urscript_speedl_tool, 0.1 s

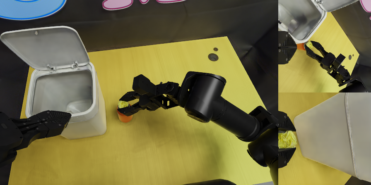R -69 650 285, -74 67 9, 12 0 99, 38. L -182 402 139, 44 74 51, 75 0 -66, 0. Camera 788, 0 88 47, 100 0 0

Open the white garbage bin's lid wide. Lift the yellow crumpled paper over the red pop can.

speedl(in_tool([0.000, 0.000, 0.000, 0.00, 0.00, 0.00]), a=5) # right
rq_move(215) # right
speedl(in_tool([0.000, 0.000, 0.000, 0.00, 0.00, 0.00]), a=5) # left
rq_move(255) # left
